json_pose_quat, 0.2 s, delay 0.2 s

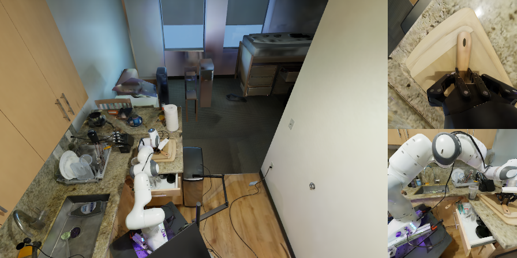R 639 -479 54, 2 -16 -99, -31 94 -16, 32. Camera -611 77 1547, 58 -47 -67, -63 -78 0
{"arm": {"position": [0.639, -0.479, 0.054], "rotation": [0.003, 0.155, -0.984, 0.083], "gripper": 0.032}}

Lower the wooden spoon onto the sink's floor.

{"arm": {"position": [0.641, -0.478, 0.053], "rotation": [0.008, 0.157, -0.984, 0.084], "gripper": 0.046}}
